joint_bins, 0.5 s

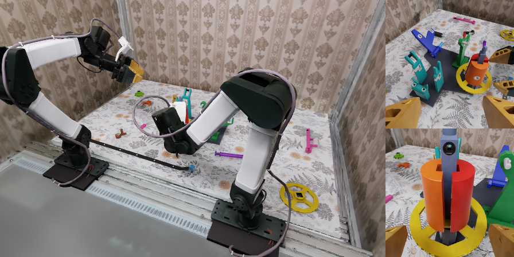R joints 77 86 30 28 53 22, 207 0 134, 90 33 -29, 36 -93 2, 78. L joints 3 62 59 -47 56 43, 261 183 275, 41 -81 -43, -88 -47 4, 60. Camera -405 -304 598, 76 31 -58, 38 -92 0

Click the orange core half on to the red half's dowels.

128 129 129 128 128 129 218 128 128 128 128 128 128 166
